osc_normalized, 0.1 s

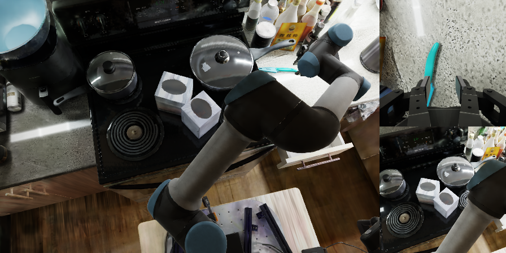R 466 -653 47, 21 1 -98, -95 26 -20, 35. Camera 63 24 1038, 32 -14 -94, -39 -92 0

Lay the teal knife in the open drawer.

[0.030, -0.031, -0.056, 0.021, 0.035, -0.061, 0.29]
